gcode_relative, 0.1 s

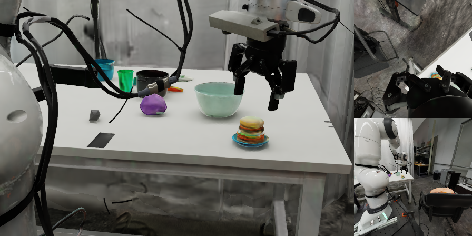R 393 -429 185, 8 9 -99, 87 47 11, 88. Camera -411 -131 442, 93 -16 -33, -17 -99 0

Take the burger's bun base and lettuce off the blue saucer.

G91 G1 X7.3 Y-1.7 Z-2.5 A-0.3 B0.1 C0.3 S87.9
